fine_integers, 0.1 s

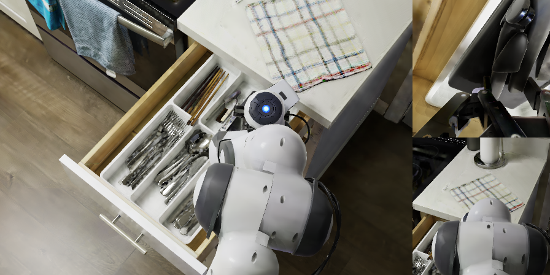R 662 -206 -121, 42 -9 -91, 21 98 0, 45. Camera -57 0 1296, 43 -4 -90, -9 -100 0
66209,-20646,-12087,2811,26909,-600,4451

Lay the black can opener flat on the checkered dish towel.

66061,-20583,-11917,2814,26980,-598,415
